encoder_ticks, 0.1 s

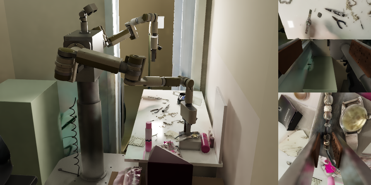R joints -14 86 -43 -99 -79 -161, 638 -192 73, 0 0 -100, 36 -93 1, 20. L joints -23 35 -110 -110 103 -56, 404 373 374, -2 0 -100, -2 -100 0, 84. Camera 523 -1775 890, -10 93 -34, 99 11 0
1894,3031,1561,923,1144,217,20,1788,2444,792,797,3224,1407,84

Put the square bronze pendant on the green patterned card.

1916,3019,1531,936,1124,228,18,1788,2444,792,797,3224,1407,84
